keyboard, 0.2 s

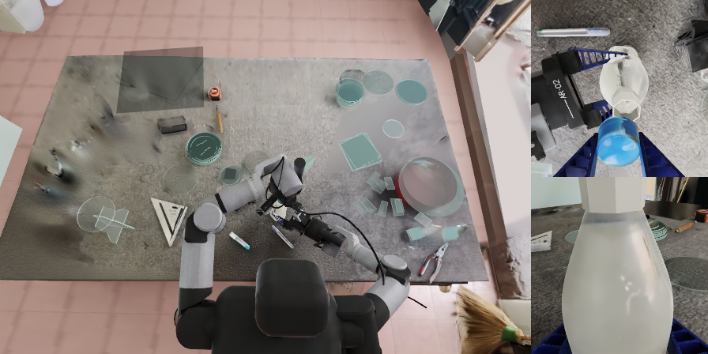R 59 1226 352, -83 11 54, 54 0 84, 66. L 70 1083 345, 0 100 0, -68 0 73, 35. Camera 1325, 0 93 38, 100 0 0

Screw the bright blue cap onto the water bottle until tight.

R> x40 L> a2 f2 x35
